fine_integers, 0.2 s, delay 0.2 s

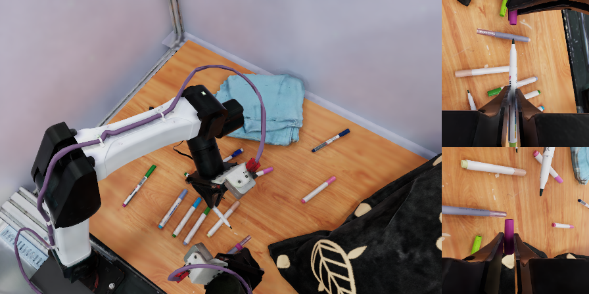R 219 -2 96, 58 52 -62, 77 -12 62, 11. L 272 106 138, -42 -62 -67, -91 24 35, 9. Camera 148 2 772, 36 24 -90, 54 -84 -1
21914,-242,9590,18768,20227,13196,1055,27209,10600,13778,15432,-17236,2542,924

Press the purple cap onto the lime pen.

22819,1369,12449,18385,19579,14681,0,27184,10610,13788,15431,-17237,2539,0
